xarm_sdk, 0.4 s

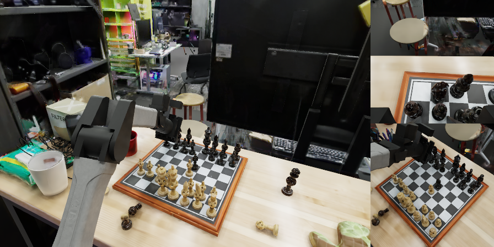R 601 79 66, 79 0 -61, 1 -100 1, 39. Camera -73 -256 566, 81 33 -49, 39 -92 3
arm.set_servo_cartesian([601.0, 78.5, 65.9, 178.8, -52.2, 1.3])
arm.set_gripper_position(444)

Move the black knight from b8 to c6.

arm.set_servo_cartesian([613.8, 68.9, 84.7, 180.1, -55.7, -1.6])
arm.set_gripper_position(440)
